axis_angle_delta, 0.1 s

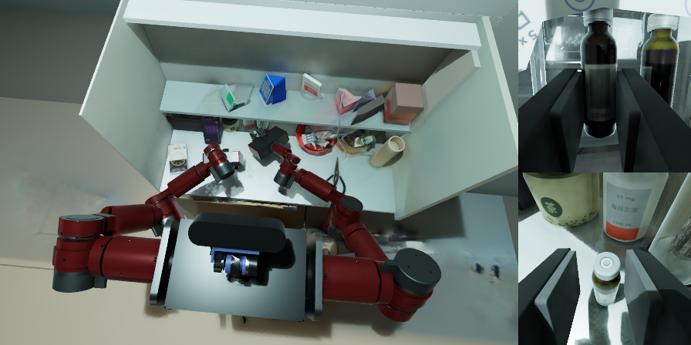R 582 14 60, 61 56 -56, 68 -74 1, 26. L 446 120 19, 22 -11 -97, 9 -99 13, 17. Camera -30 -34 1184, 36 2 -93, 9 -100 2

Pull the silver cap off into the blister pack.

right position: -0.5 -0.5 1.1; rotation: 0.84 0.41 -0.36 0.2; gripper: 2.5
left rotation: 0.62 0.56 0.55 0.1; gripper: 1.2
